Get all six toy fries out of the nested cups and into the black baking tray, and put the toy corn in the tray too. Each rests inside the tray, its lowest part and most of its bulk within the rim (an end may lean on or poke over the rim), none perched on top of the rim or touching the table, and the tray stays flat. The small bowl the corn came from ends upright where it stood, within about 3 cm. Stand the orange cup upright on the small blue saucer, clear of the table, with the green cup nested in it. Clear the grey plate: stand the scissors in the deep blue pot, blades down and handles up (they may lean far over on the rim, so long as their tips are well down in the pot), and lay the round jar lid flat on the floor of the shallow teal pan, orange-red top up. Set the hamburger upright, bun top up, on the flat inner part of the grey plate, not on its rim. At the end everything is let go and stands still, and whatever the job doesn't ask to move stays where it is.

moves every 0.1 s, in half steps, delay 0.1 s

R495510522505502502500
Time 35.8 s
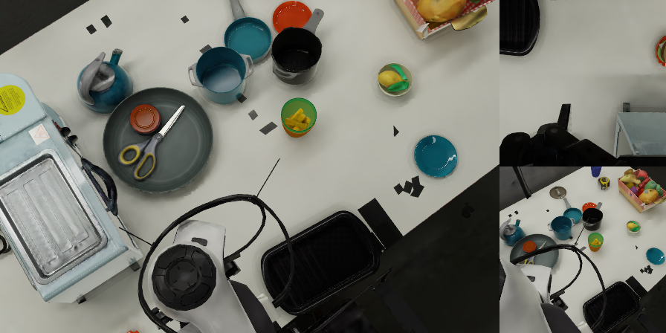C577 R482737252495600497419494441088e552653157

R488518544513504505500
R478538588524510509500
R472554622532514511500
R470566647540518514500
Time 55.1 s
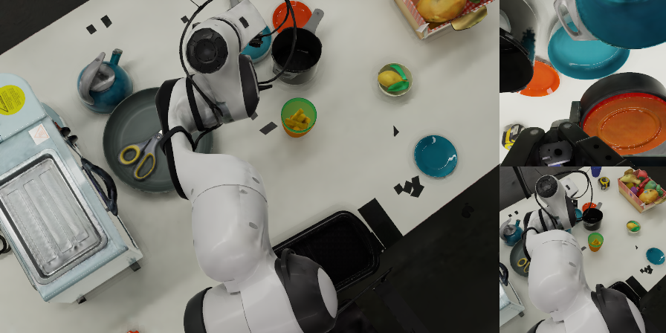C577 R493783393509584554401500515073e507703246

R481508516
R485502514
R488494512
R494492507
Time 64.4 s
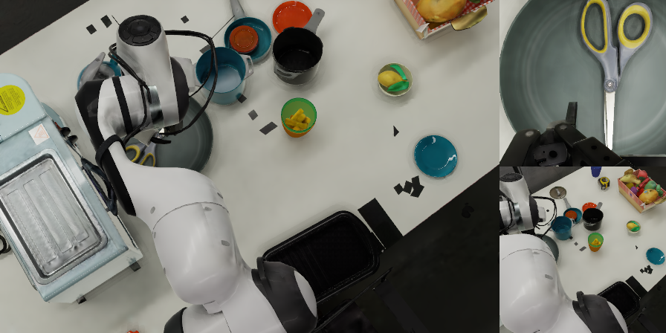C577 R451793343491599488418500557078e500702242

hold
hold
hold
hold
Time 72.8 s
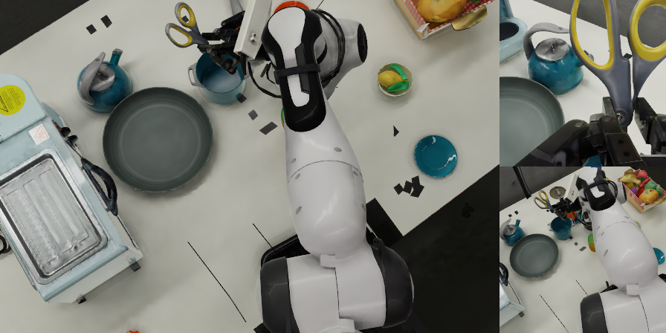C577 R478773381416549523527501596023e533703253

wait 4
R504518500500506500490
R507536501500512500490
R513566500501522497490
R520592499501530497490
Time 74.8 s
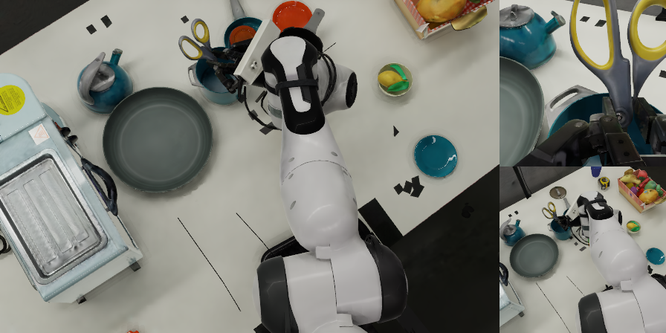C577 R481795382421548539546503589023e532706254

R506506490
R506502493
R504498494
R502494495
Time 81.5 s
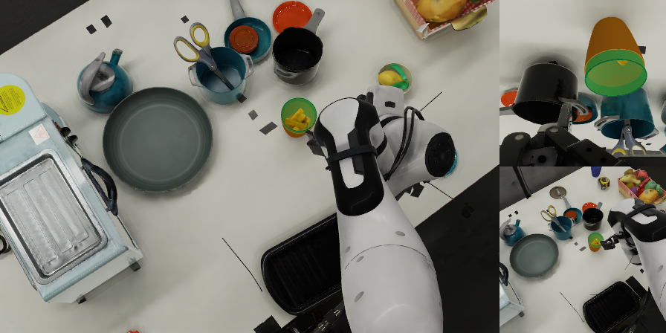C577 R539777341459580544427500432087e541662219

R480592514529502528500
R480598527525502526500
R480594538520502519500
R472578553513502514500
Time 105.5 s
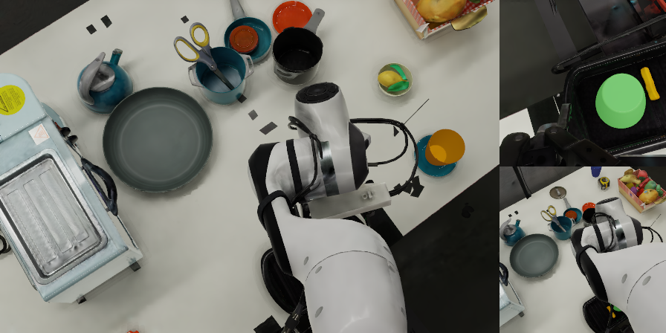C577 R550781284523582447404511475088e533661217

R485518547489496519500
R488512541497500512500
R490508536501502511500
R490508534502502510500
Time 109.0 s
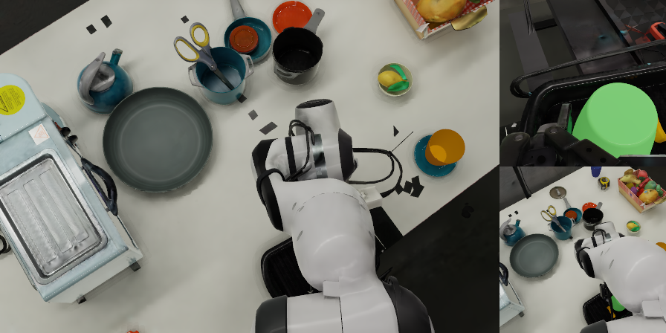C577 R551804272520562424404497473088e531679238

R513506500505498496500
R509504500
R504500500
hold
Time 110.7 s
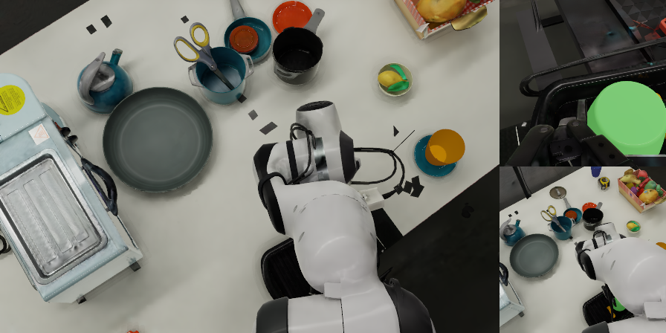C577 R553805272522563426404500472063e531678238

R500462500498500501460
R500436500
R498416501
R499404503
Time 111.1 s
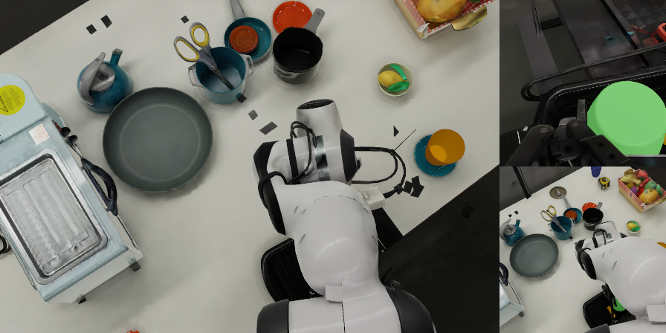C577 R553801272522563425404500472063e531676236

R501400502
R496410515512504488490
R492420530525508473490
R484440550540518454490
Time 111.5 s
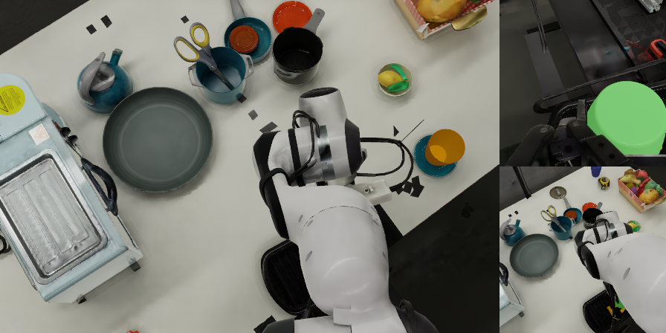C577 R553789274522564427404504474063e532671231

R477456564555526443490
R473474573564530439490
R474484575570534438490
R477494573574536441490
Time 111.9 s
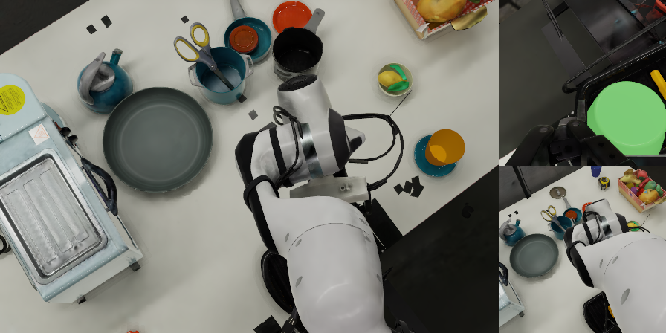C577 R550782285533574442407535491063e530666224

R477498573575538444490
R479504572577540448490
R478508575581540451490
R478516575583540456490
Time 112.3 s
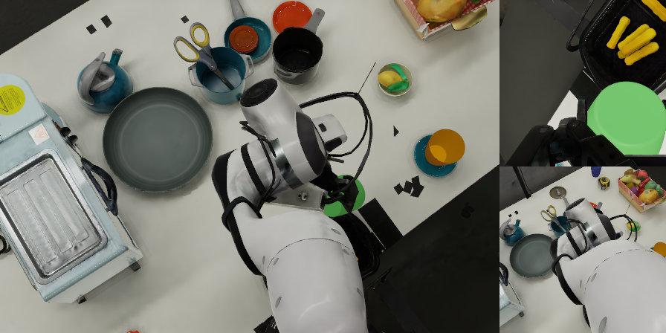C577 R547782298548580465423558527063e526664220

R478524575585540460490
R478536575586540466490
R477546577587540469490
R478562579589538473490
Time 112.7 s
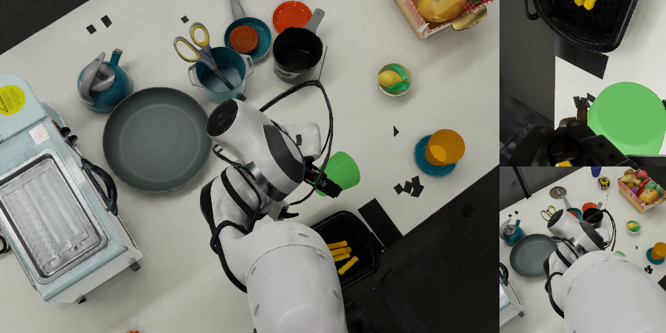C577 R543785310560579490444551566063e522664220

R480574583590536475490
R481576576581532479490
R483574570574528483490
R486558560558520486490
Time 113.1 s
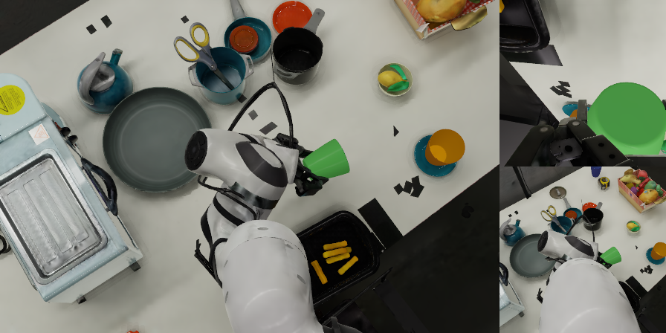C577 R540794320569572511463521591063e515669224

R489540556546514489490
R491522546530508493490
R496508537517502494490
R496500529509500496490
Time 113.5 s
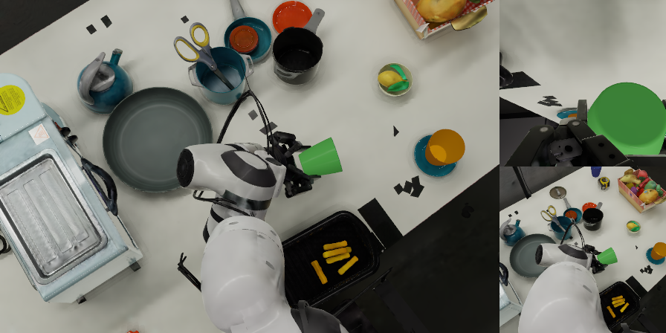C577 R539801324573565520472503596063e508675227

R498496523505498497490
R496496520
R497498517
R496500515
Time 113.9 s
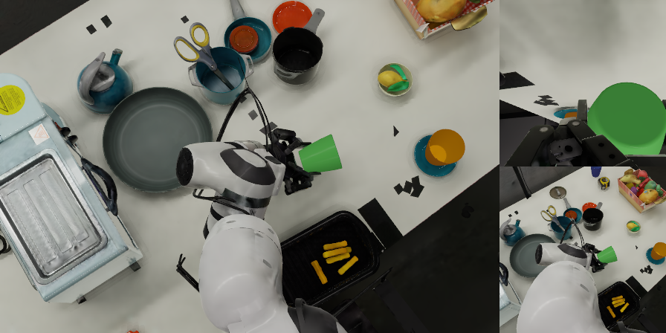C577 R539800326573565521472501596063e508676228

R498504510
R498504505
hold
hold
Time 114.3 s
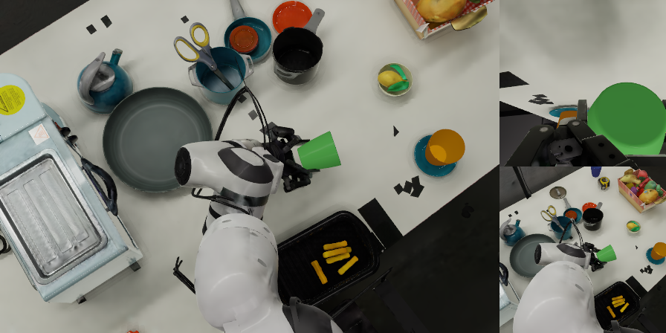C577 R538801327574564522471500596063e506677228

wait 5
R499514498
R499530498
R501546497
R501560497
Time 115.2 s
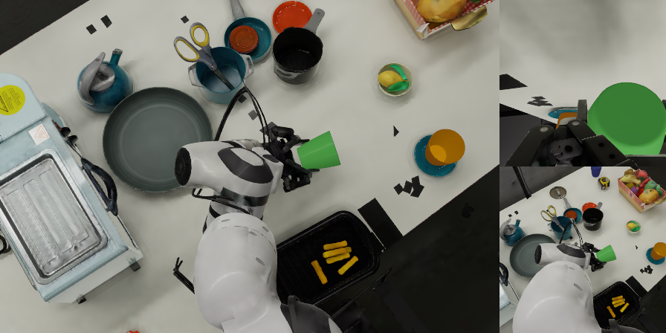C577 R538802328574564522471500596063e506678229

R503558501
R502554504
R501544506
R501536506
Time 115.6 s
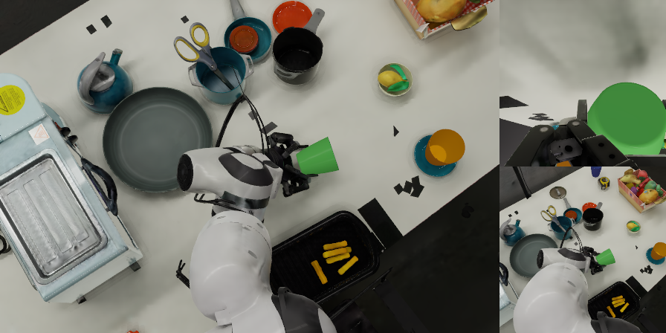C577 R538810327574564522471500596063e504682231

R501524506
R501516506
R501510506
R500506504
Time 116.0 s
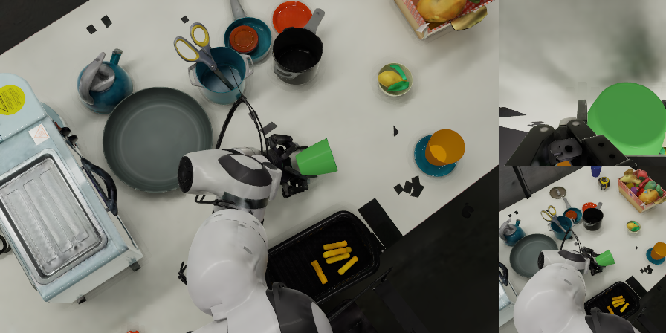C577 R538813327574563522471500596063e503684233

R502506504
R501506502
R501508502
R500506500
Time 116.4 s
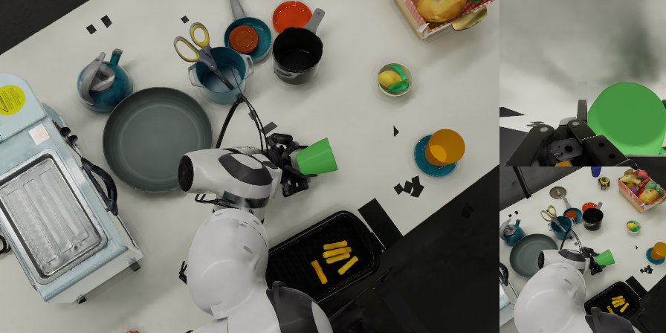C577 R539813327574563522471500596063e503685233

R498506501
hold
hold
R499500498500500500524
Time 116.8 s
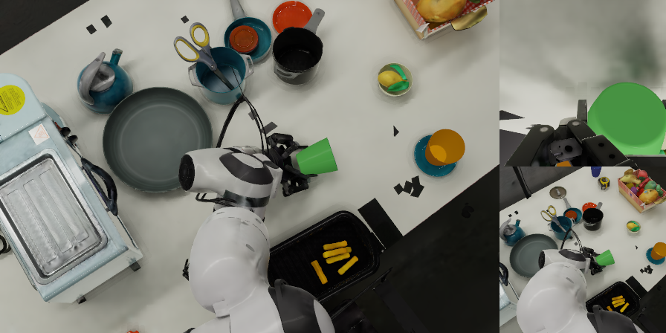C577 R539814328574564522471500596063e503685234

R499500498500500500524
R499500498500500500524
R501498497500500500518
R501498497500500500510
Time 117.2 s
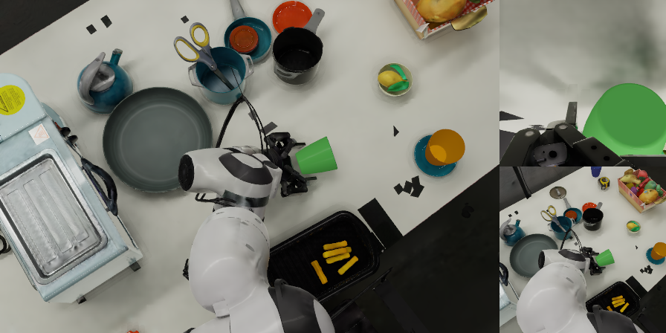C577 R538814328574564522471500596082e503685234

hold
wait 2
R486482493
R472468489
R452436483499500503500
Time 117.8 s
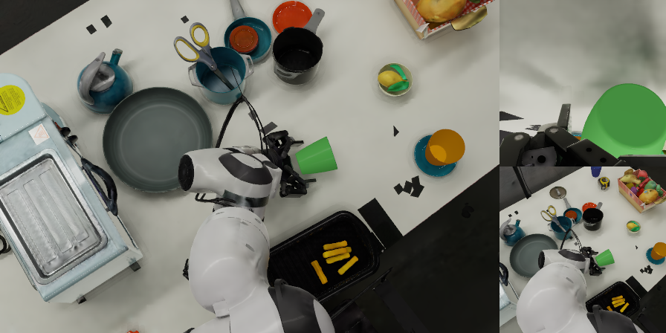C577 R538814328574564522471500596088e503684233

R438406476498502505500
R463368478491502522500
R493344477482502542500
R530336479475502559500
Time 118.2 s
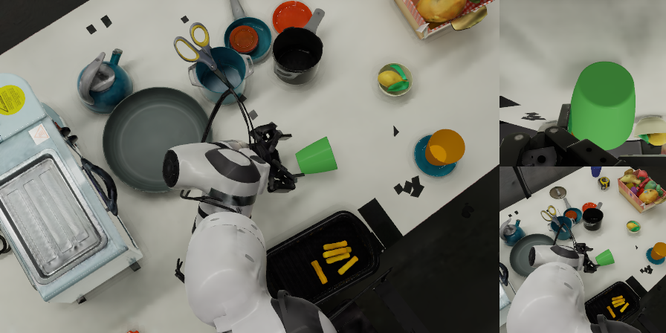C577 R530803329571567524470497595088e506678229

R554338479474502570500
R558368481473498579500
R551396482474496581500
R540438486476494580500
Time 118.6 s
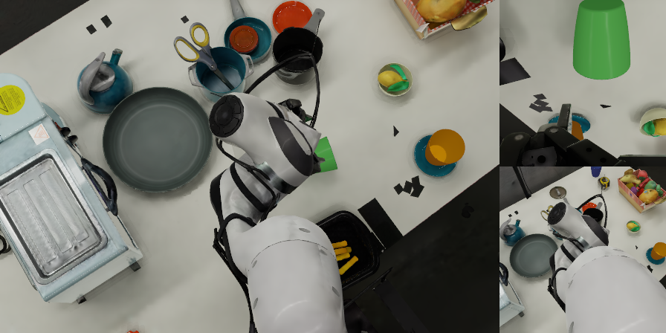C577 R540780331546588513474500597088e523664220

R531468492476494580500
R529498500475494578500
R529514510475492578500
R530536521478492579500
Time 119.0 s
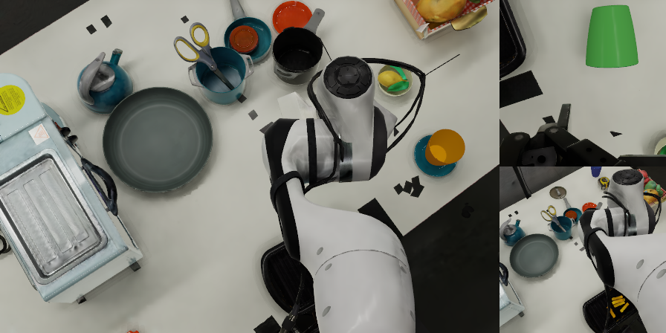C577 R549773329508600502475500597088e535661218

R530556530478494579500
R528572535481494576500
R523578540481494571500
R513568541485494558500
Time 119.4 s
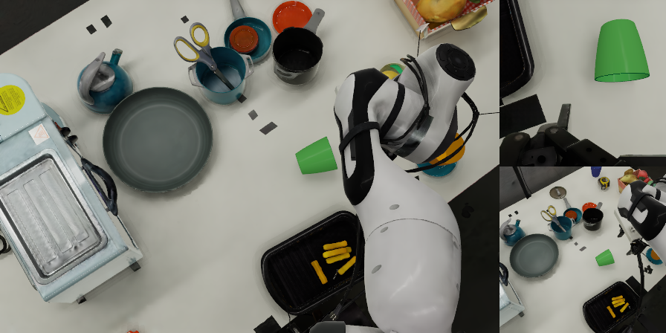C577 R557780328471595491474502597088e544669228

R504552540491494546500
R489528536497494530500
R479506530501494520500
R474492524502494513500
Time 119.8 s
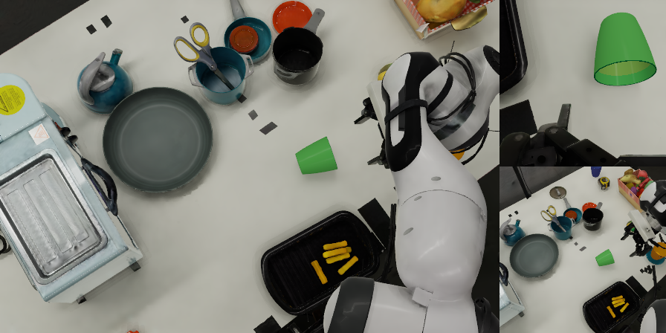C577 R562789331453587485474502596088e553681239

R473486517502496510500
R476486514502496510500
R480490509500498509500
R486496507501498506500
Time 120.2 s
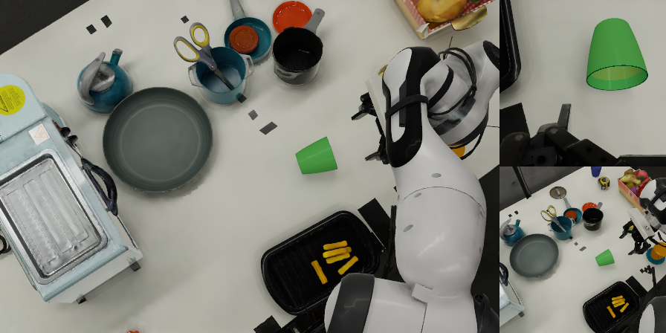C577 R560788333451586485472501596088e554683240

R492502506
R495504503
hold
hold
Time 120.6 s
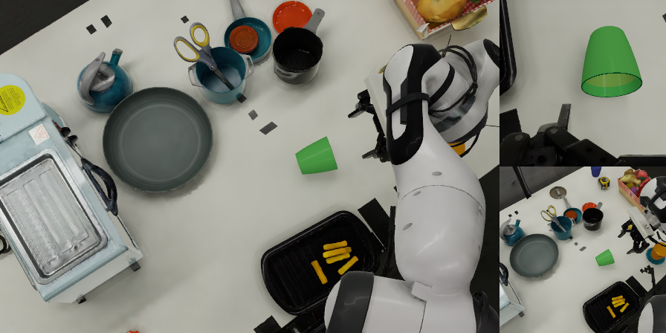C577 R558788334449585485472500596088e554684241

hold
hold
hold
hold
hold
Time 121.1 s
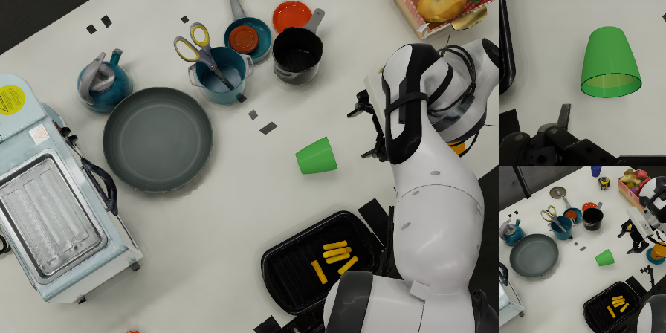C577 R558788334449585485471500596088e554684241

hold
hold
R494520496496500511500
R488542494494500520500
R482574495491498533500
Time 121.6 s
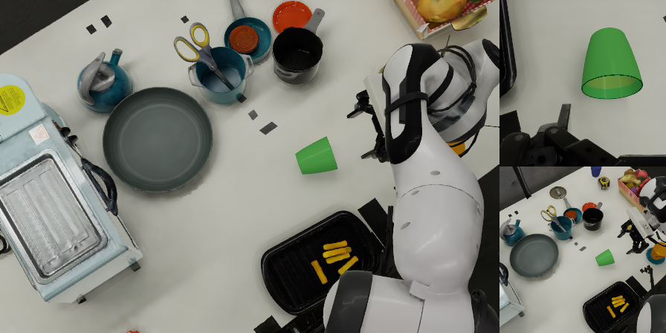C577 R557789333448584484471501596088e554685242

R481598498488498541500
R479598501490498536500
R473588504493498528500
R465568506497498517500
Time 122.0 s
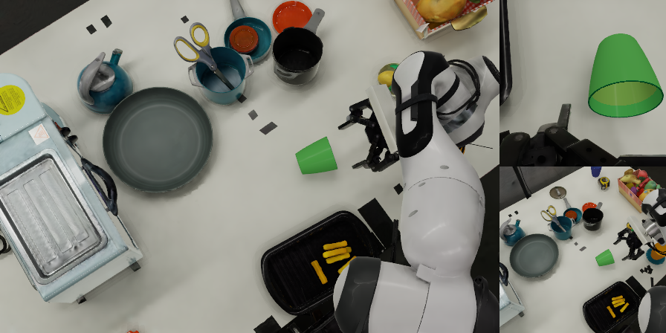C577 R554801330435573479470502596088e558695246

R458550505500500509500
R460534504
R466528503
R478520504
